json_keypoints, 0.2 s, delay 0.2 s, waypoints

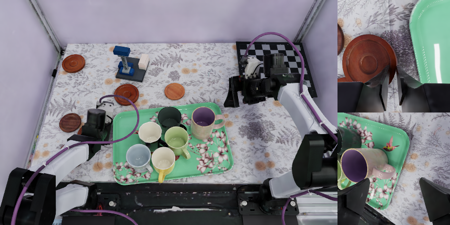R 329 -212 161, 43 51 -75, 40 -85 -35, 89. L 262 291 36, 67 8 -74, -12 -97 -22, 11. Camera -182 7 948, 51 2 -86, 0 -100 -3
{"right": {"points": [277.0, -273.3, 250.6, 306.9, -166.2, 180.0, 350.4, -258.3, 142.3]}, "left": {"points": [182.6, 281.2, 124.9, 260.6, 276.2, 32.5, 264.3, 306.1, 39.2]}}

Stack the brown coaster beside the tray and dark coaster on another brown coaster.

{"right": {"points": [277.0, -273.4, 250.7, 307.0, -166.3, 180.1, 350.5, -258.4, 142.5]}, "left": {"points": [198.1, 280.5, 148.7, 287.7, 282.1, 68.3, 289.2, 301.5, 72.8]}}
